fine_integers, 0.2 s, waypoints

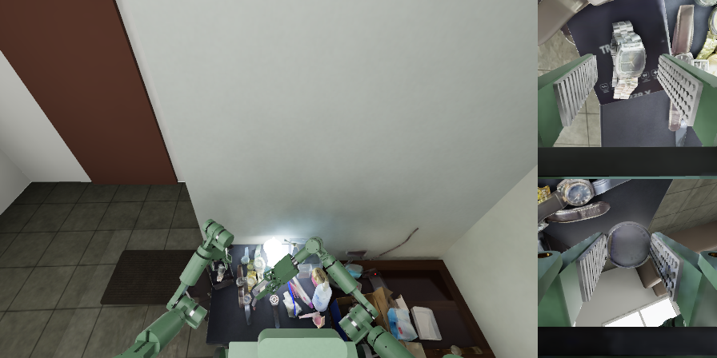R 369 93 144, -36 71 -61, -92 -15 37, 39. L 488 282 133, 0 0 -100, 10 -100 0, 54. Camera -54 68 1280, 71 -1 -71, 0 -100 2
36865,9298,14425,-18209,18518,12262,3927,48845,28196,13283,-31352,-1556,58,5381

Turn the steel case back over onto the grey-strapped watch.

37495,9497,18632,-17246,15714,13456,3816,48833,28215,13262,-31342,-1538,59,5506
